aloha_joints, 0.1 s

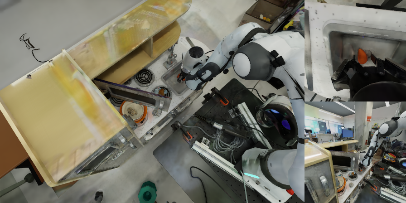R joints -20 74 1 -93 -28 172 -2, 580 -163 -41, 7 -7 -99, -19 98 -9, 63. Camera 306 333 973, 25 -20 -95, -63 -78 0
[-0.344, 1.284, 0.021, -1.621, -0.496, 3.000, -0.044, 0.71]

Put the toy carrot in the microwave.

[-0.340, 1.315, 0.014, -1.584, -0.495, 3.007, -0.042, 0.71]
